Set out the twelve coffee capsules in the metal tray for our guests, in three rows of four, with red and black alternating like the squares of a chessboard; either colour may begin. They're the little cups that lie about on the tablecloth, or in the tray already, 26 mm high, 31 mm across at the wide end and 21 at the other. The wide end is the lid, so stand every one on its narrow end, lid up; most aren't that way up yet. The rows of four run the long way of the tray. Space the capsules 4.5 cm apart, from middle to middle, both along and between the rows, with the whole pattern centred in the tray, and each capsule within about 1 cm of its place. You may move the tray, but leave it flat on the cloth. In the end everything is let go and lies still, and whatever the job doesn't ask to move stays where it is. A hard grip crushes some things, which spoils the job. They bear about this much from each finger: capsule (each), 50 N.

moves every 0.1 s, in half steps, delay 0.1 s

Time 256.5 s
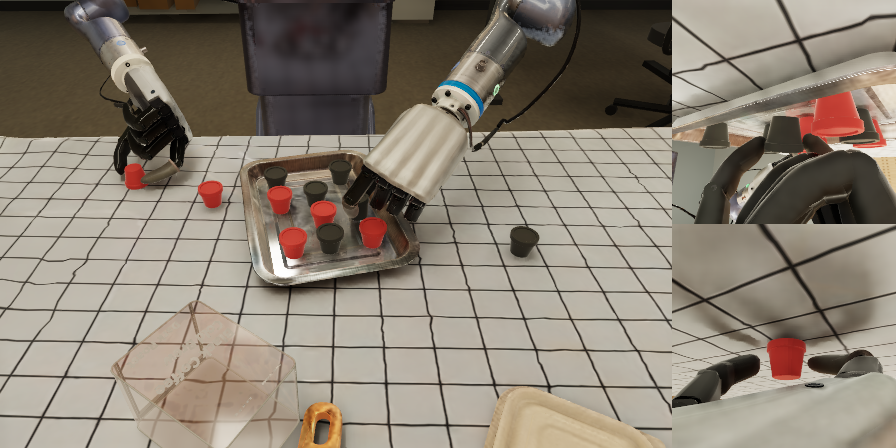C538 R433590386468571437589500455037e388508442 L507587367427560531461500408029e580497421

R502502502500498500478 L500502502500500500511
R502500502500498500484 L500500500502500500509
R502500500500500500488 L500502500500500500506
R502500500500500500488 L502502500
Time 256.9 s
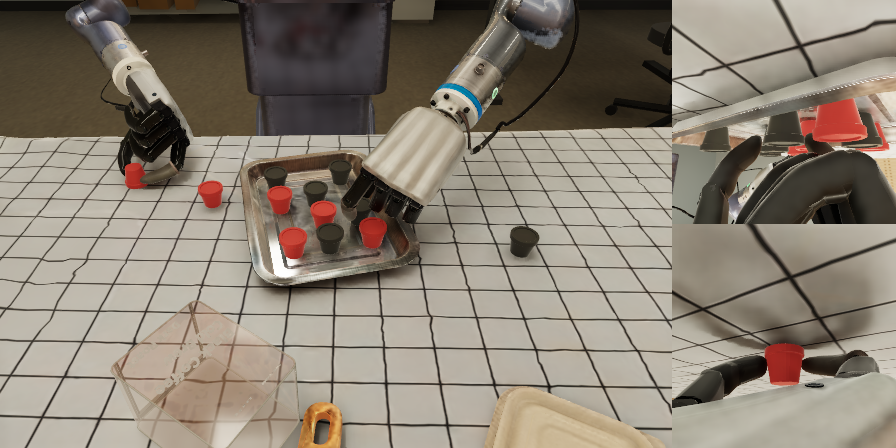C538 R433591386468570437589500455026e388509442 L507588367427561531460500408033e580498421

R500500500500500500488
hold
R502488500 L500486502
R502474500 L500474502
